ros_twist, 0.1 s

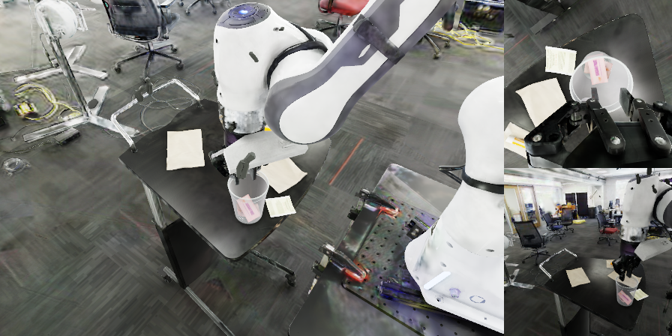R 419 122 137, 5 -6 -100, 56 83 -2, 31. Camera 147 475 624, 40 -56 -72, -81 -58 0

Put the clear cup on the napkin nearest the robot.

twist: {linear: {x: 0.037, y: 0.080, z: -0.056}, angular: {x: -0.01, y: 0.19, z: 0.01}}
gripper: {position: 0.032}
